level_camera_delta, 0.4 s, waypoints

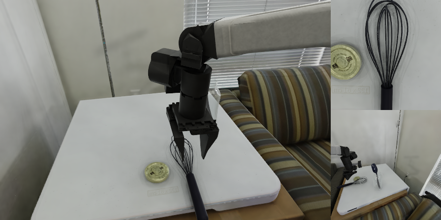R 53 329 354, -5 100 9, 99 4 17, 45. Camera 431, -1 51 86, 100 3 0

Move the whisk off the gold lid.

R499545500501500500501
